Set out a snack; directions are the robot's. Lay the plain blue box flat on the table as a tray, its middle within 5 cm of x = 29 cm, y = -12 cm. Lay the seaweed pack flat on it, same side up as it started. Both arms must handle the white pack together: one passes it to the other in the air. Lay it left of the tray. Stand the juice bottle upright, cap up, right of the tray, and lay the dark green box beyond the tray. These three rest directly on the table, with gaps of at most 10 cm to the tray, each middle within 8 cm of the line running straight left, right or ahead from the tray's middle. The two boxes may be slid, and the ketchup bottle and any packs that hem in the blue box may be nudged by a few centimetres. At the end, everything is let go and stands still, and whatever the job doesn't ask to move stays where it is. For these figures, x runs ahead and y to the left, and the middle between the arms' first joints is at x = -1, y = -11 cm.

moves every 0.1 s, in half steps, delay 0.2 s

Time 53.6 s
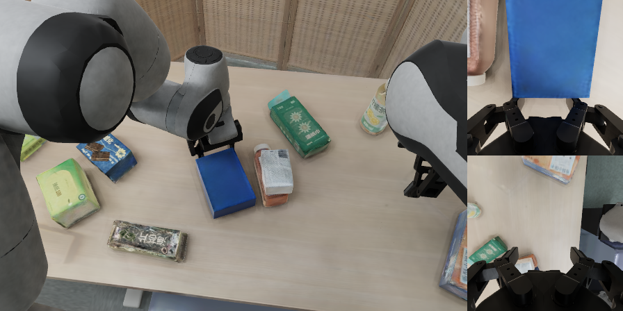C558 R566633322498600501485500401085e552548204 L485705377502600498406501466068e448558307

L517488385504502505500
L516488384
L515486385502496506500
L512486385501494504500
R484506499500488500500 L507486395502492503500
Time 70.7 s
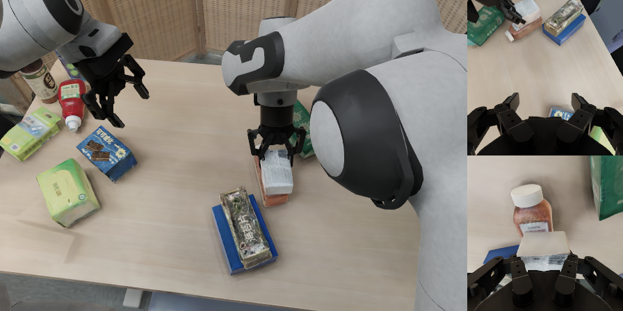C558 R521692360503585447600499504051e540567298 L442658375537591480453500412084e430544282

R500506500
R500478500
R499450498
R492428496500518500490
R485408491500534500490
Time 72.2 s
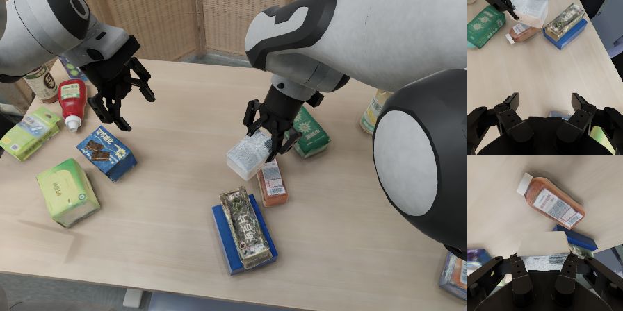C558 R508673359461586468565501424051e546551280 L448658372539590480457499410084e431543279

R456466463496592501490 L634468421498458491500
R456470463496588501490 L625470423497460490500
R463474468496572501490 L598474437498466491500
R468474472497558502490 L574478452497472492500
R474476480497540502490 L544484471498480494500
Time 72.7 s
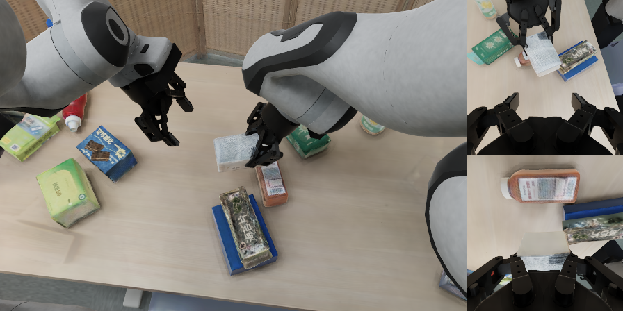C558 R502671356450587495510500401051e548545267 L472654360546588488476500403084e434540264

R479476486498526504490 L525488486499486496500
R483478491498514504490 L515492496499488496500
R484478495498508504490 L514494499498490497500
R482478496496504505490 L514494499496492495500
R480478498496502505490 L516494501496492495500
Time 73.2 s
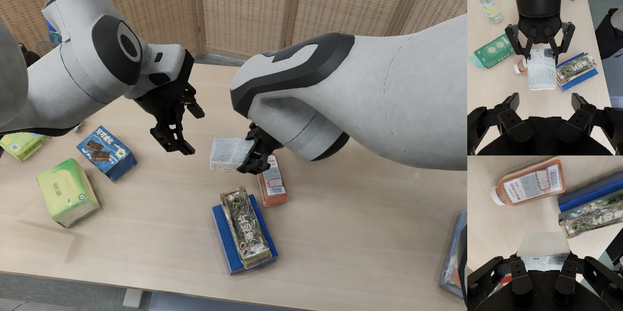C558 R500670353451587506489501401051e548543261 L477652355547588492483500402084e434540256

R480480498 L514494499498494497500
R482480496 L510496500
R485486497 L504496499
R490490497
R494496499
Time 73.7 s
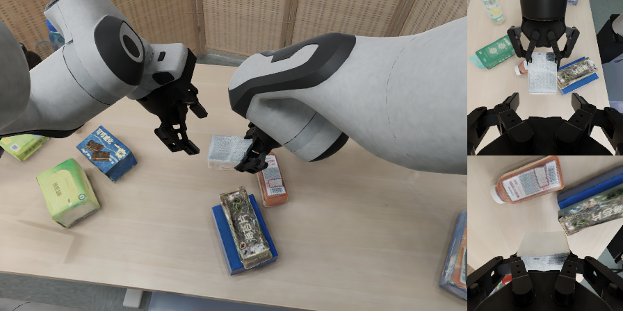C558 R499669353451587507486500401051e549543260 L480652355549587493486499401084e434540256

hold
R501502504
R502502506
R502502506
R502502506
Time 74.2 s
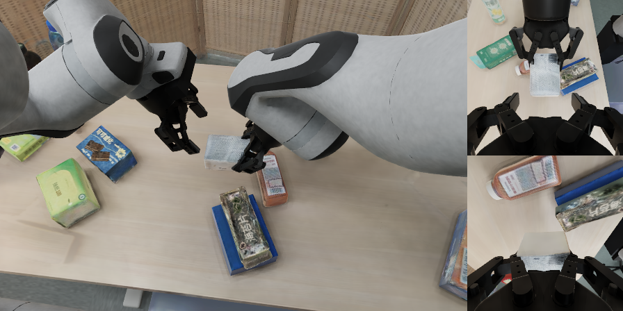C558 R497668352450586506487499401051e549542259 L479651355549587493487499401084e434540256

R502504503
R501504502
R501506502
R501506502
R501506502 L511526501
R500504503 L524552502
L534572501
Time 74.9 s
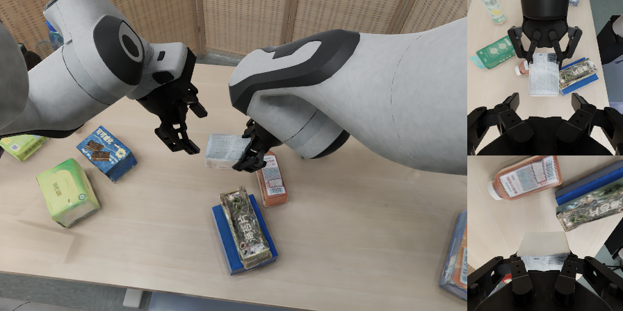C558 R498667352449586506487499401051e549542259 L479651355549587493487499401084e434540256

L540584502
L539580505
L538572506
L533562507
L531556507
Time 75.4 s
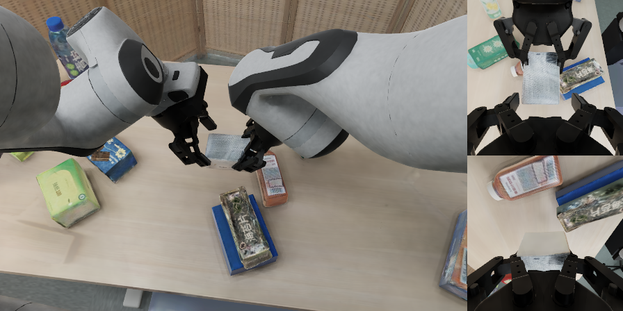C558 R498668353449586506487498401051e549543260 L485661354549587493488499401084e435540262

L522542508502504499460
L517528509502504499460
L511518511502504499460
L510512510502504499460
L511512504499506498460
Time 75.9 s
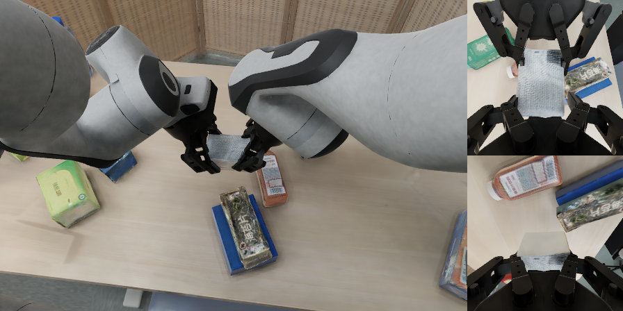C558 R497668353449586505487498401051e549543260 L488668354549587493488499401068e437541268

R501494502 L511512501499506498460
R500494503 L511512501499506498460
R498492501 L510512500499506498460
R496492501 L507510499499504498460
R493490498 L503508498
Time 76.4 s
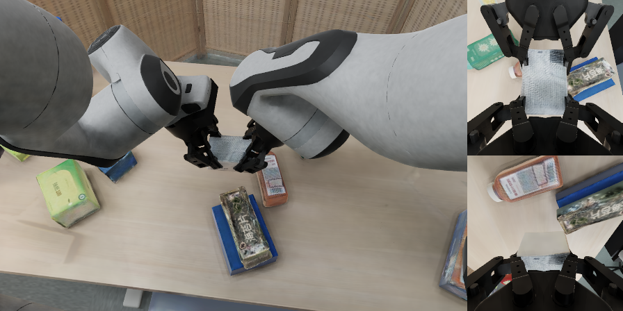C558 R498669353450586505487498401051e548543260 L488669355549587494488500401051e437541269

R490490497501500502534 L502506496
R490490497501500502534 L501506494
R489490496501500502534 L501506494
R493492498501500502527 L499504496
R518472497500502500518 L464498503
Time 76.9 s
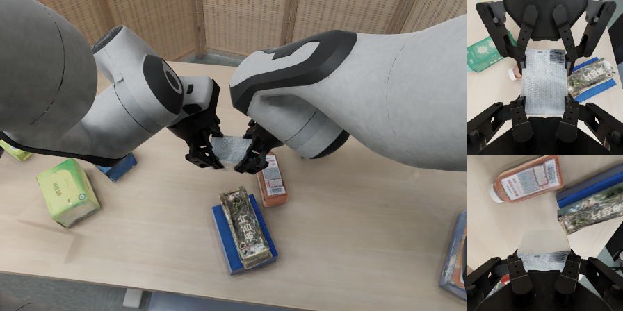C558 R499669353450586506487499401059e548543260 L489669355550586493487500401051e438541270

R541458491497502500509 L430490511
R560452489496488498500 L393498479
R573450489496476498500 L363508441
R568488500496452498500 L355532408
R555528513497434500500 L357546391
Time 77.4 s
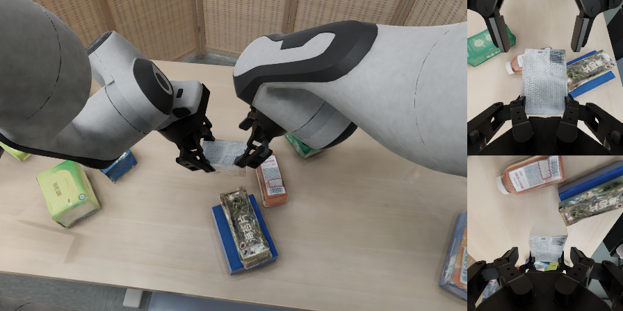C558 R499659354448585506490501401085e551541256 L482673354550586492486499401051e437541272

R544566524497418500500 L371566390
R537594535496410498500 L384582400
R536608543495404496500 L417588433504498502490
R535612549493402498500 L448592462
R535610551494402499500 L473574488
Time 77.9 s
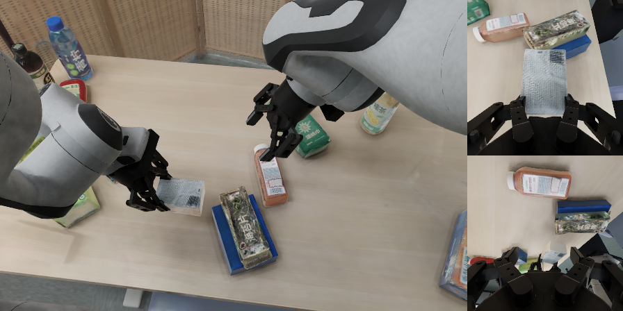C558 R507659354450585485531502405085e551543262 L458686336550586491485498401051e433541270

R535606551493402501500 L484560502
R536602550493402501500 L490544510
R535600549493402501500 L493532518
R535600549493402501500 L496520518505498504490
R535598549491402502500 L495510516505498504490
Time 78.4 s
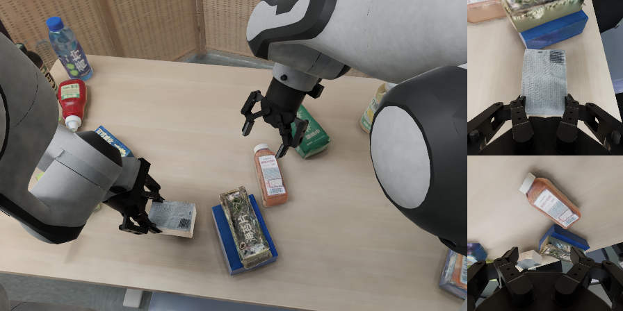C558 R511671360466586461576500435085e546553283 L454698331551586491485498401051e433543281

R534594544490408500500 L497502515504498505534
R533590543490416500500 L495498514502496503534
R530578535490432500500 L497496515502496503534
R526566528493446501500 L495496514502496503527
R522550518493464501500 L483472513502498503519
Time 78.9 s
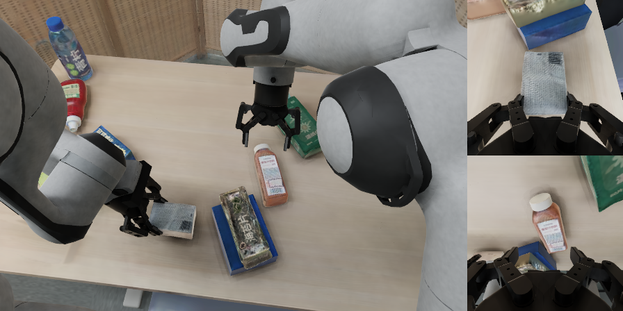C558 R515684367496585448600499491085e541567299 L454701331551586491485499401062e434545285

R520538510493476501500 L469448512501498502510
R519530505493486501500 L452416510
R520528502494490499500 L444392506
R518528501494492499500 L448390498
R519530498493492498500 L454400490499494498500
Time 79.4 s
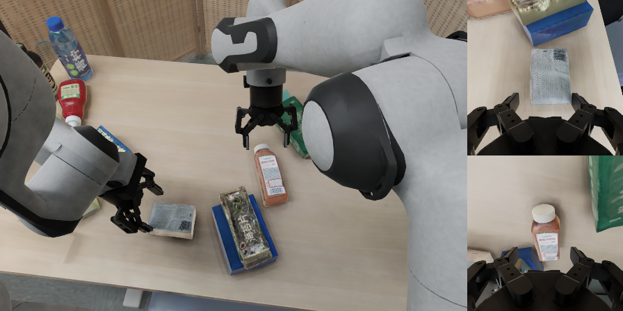C558 R516687370504585447600500507085e539573303 L449697335548587492484500401085e433543280

R516528498494494499500 L473430478
R511522501 L488458474
R507512502 L495480471
R502500503 L498490471494498499500
R500494503 L496494472494498499500
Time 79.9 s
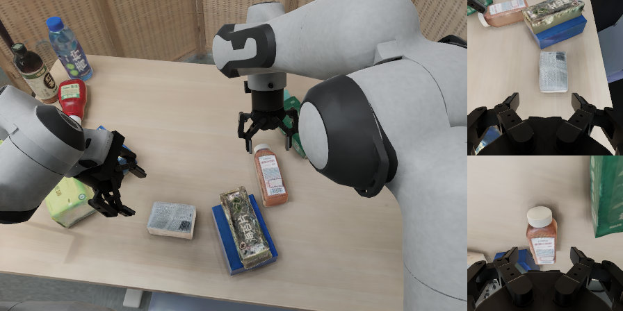C558 R518691370506583445599499510085e539575305 L443684338549587495485502401084e430540265

R497492500 L496492475494498499500
R499494498 L495490481
R499496496 L496490488
R499496496 L496492495
R499496496
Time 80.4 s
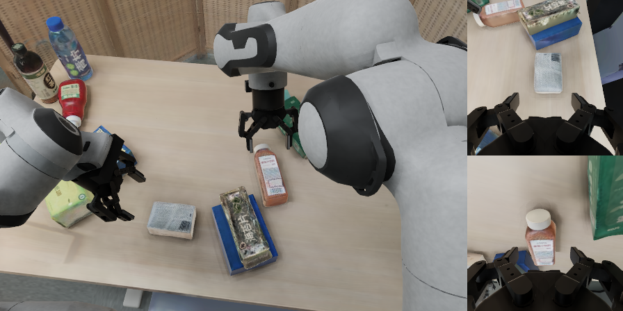C558 R518691371506583445599499511085e539576306 L443683335549587493486499401084e429540263

R499496496
R499496496
R499496496 L500504500
R499496496 L501504502
R501498494 L501504502
R501498494 L501504502
R501500494 L500504503
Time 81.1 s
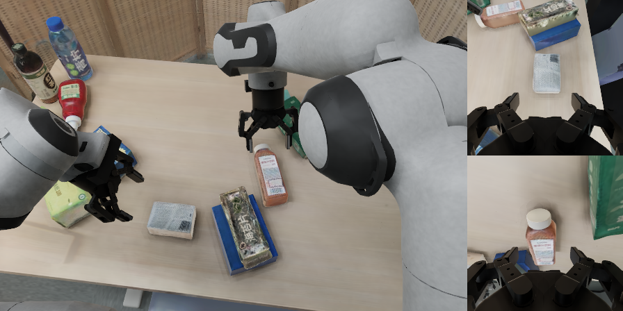C558 R518691371506583445599500511085e539576306 L443682334549587493487500401084e429540261

R502502496 L500504503
L500504503
L500504503
hold
hold
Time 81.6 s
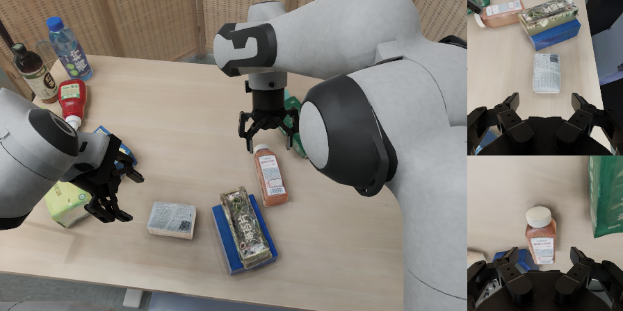C558 R518691370506583445599500511085e539575305 L443682334549587493487500401084e429540261

L501500504
L499500506
L501500504
hold
hold
hold
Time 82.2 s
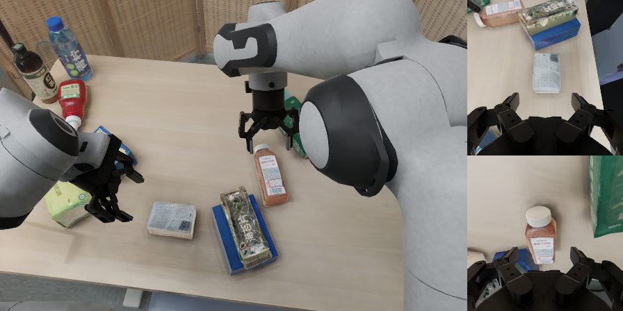C558 R518691370506583445599500511085e539575305 L443683334549587493487499401084e429540262

hold
hold
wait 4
R498514491499492498500
R494530482499484498500
R493542475500484500500
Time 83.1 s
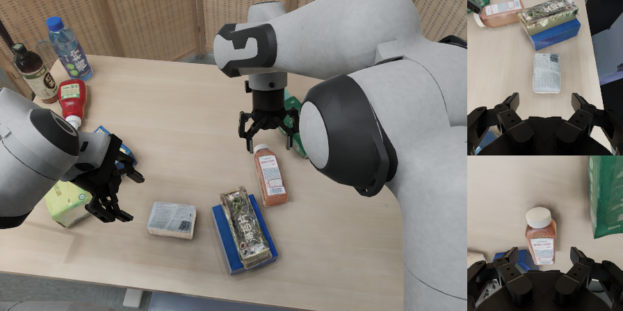C558 R518691370506583445599499511085e539575305 L443683334549587492486499401084e429540262

R492550471498488501500
R498550471500492503500
R504548472500494503500
R506544478500494503500
R504540479500494503500
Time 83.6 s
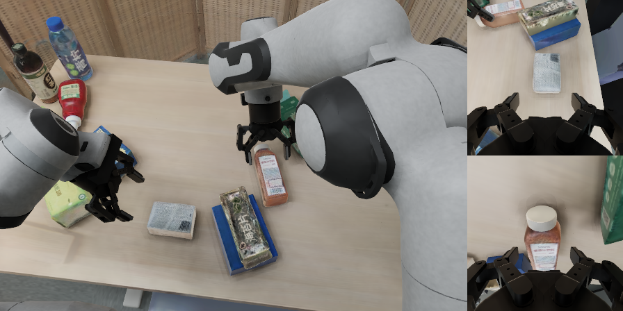C558 R518698366510583446599498515085e538575305 L443683334549587493486499401084e429540262

R500528487498494504460
R499518493498494504460
R497510500498496504460
R497506502500496503460
R495506504500496503460
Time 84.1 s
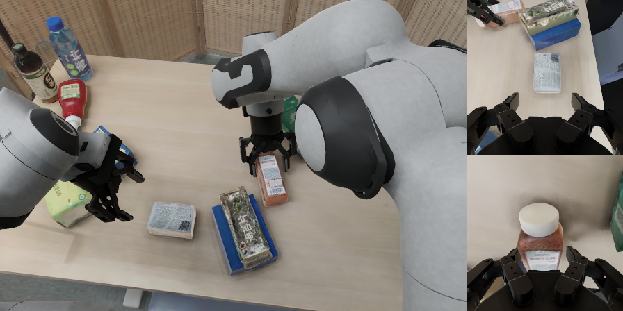C558 R519703362511583446599498516068e538575305 L443683335549587493486500401084e429540262

R498506504500496503460
R498506504500496503460
R498506504500498503460
R497506502498498501460
R498506504
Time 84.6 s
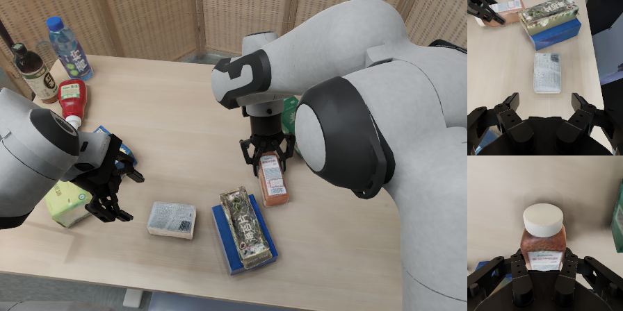C558 R519703362511583446599498517051e538575305 L443683335549587493486500401084e429540262

R498490504
R497474502
R497444502
R497414502
R500392500
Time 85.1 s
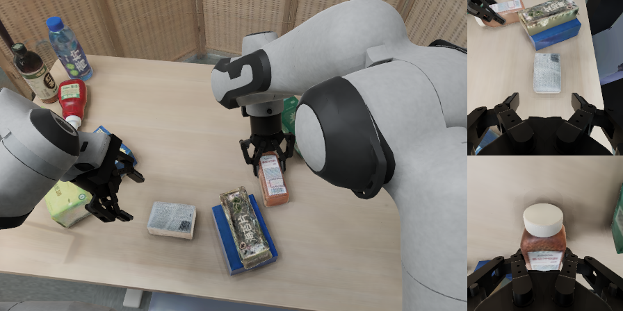C558 R519703362511583446598499518051e538575305 L443683335549587493486500401084e429540262

R502378496
R505398494
R507424489
R507450487
R508466484
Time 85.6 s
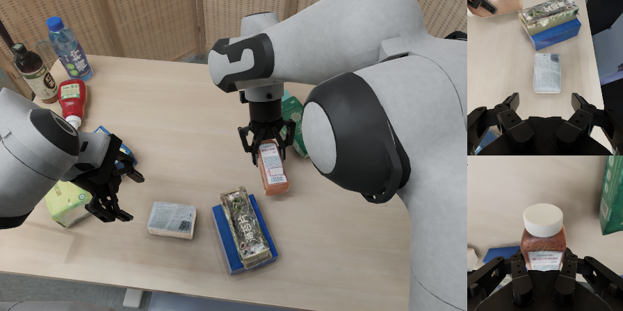C558 R517691364510584447598500519051e539571302 L443683335549587493486500401084e429540262

R508472484
R508472484
R506472488
R504476492
R502482496
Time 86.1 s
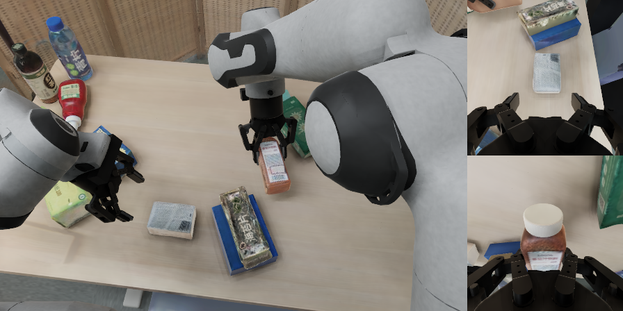C558 R518689363511583446598499519051e539569301 L443683334549587493486499401084e429540262

R499492496
R499500496
R499506496
R499506498
R500506503
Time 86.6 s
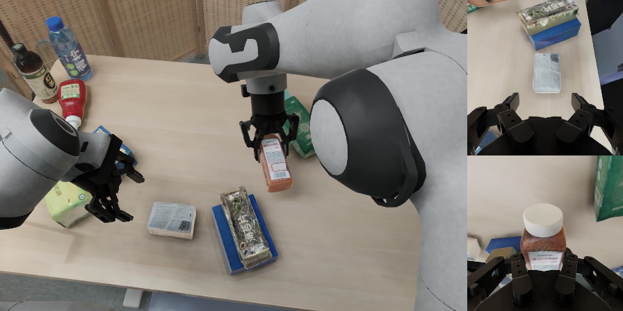C558 R518686362511583445598499518051e540568299 L443683334549587493486499401084e429540262

R499504506
R499504506
R499504506
R499504506
R499504506
R499504506
R503492498510510500490
R505482491516522498490
R514460472528540496490
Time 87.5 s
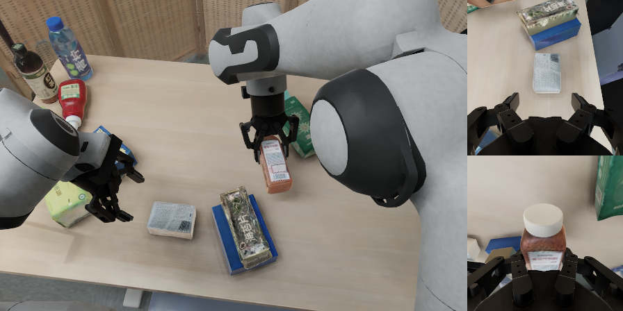C558 R518686362511583445598499517051e540567299 L443683334549587493486499401084e429540262

R518438455536556497490
R523422439545568496490
R528412425549576495490
R529414417551580491490
R528420412551582488490
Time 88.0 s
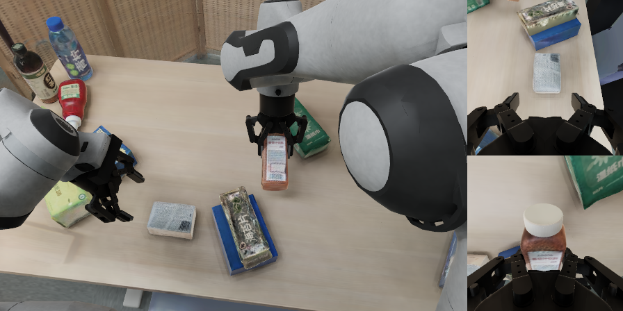C558 R521681362502592462599493489051e544557287 L443683334549587493486499401084e429540262

R528434412551580484490
R529444414550580479490
R531458420546578472490
R530466424544580468490
R529474430540578464490
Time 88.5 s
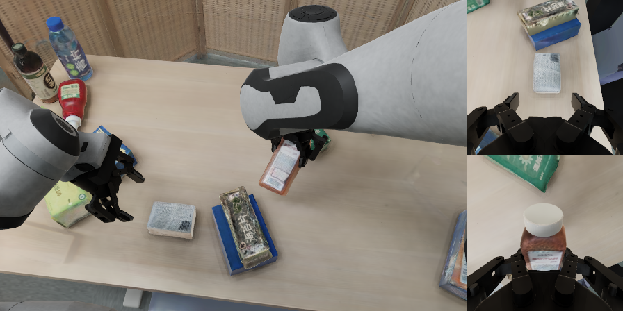C558 R526669351503600492579492440051e550543260 L443683334549587493486499401084e429540262

R528478435536578462490
R532482440531580458490
R539484442526580455490
R541492445518580451490
R539498449512580447490
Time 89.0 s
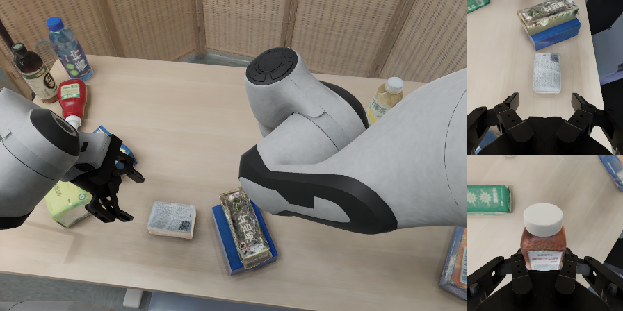C558 R531666338530595506538494408051e552540245 L443683334549587493486499401084e429540262

R536510452504580446490
R529522460498580446490
R525538463491580446490
R521550466485582448490
R518560468482578451490
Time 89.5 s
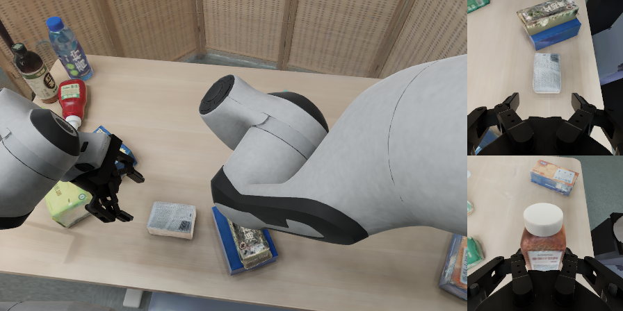C558 R538666326557582493491497400051e548541248 L443683334549587493486499401084e429540262

R514564469478574456490
R506576475481558466490
R499584483483544475490
R494572489486528485490
R491554492488518491490
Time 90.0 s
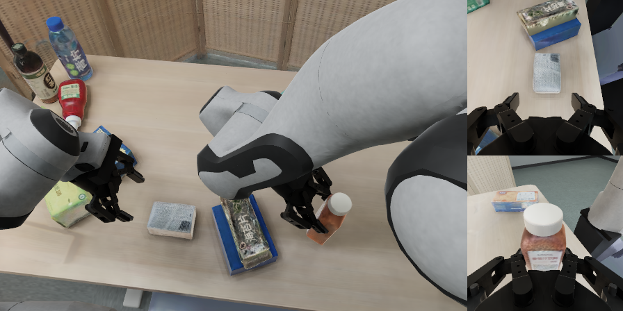C558 R544677319567561459447501415051e543549275 L443683334549587493486499401084e429540262

R489538496491512495490
R490526497493508498490
R492516499493508498490
R493508498494506499490
R493506498494506499534
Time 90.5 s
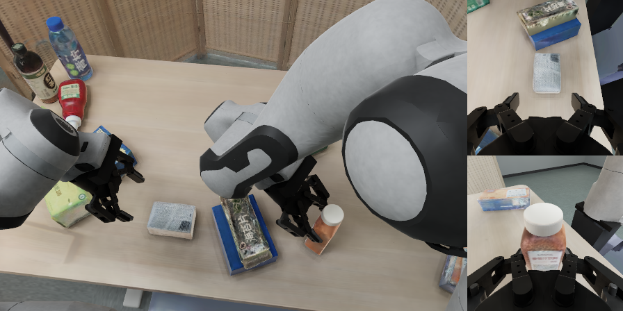C558 R544686318567557452440501420051e541556287 L443683334549587493486499401084e429540262

R495504496494506499534
R495502496494506499534
R496504495494506499527
R495504494494504499518
R495506494494502499509
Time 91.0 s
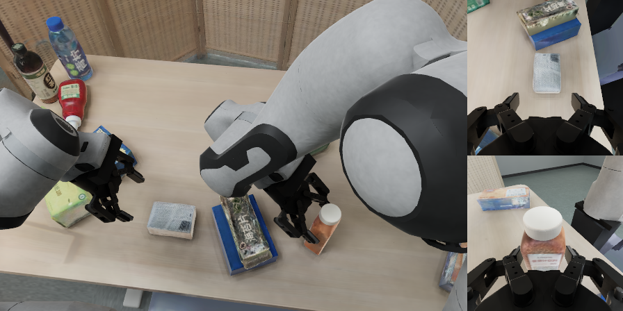C558 R544687318566557451440501420068e541557288 L443683334549587493486499401084e429540262

R474488512
R455470530
R435450550
R422438563
R431442584504486512500
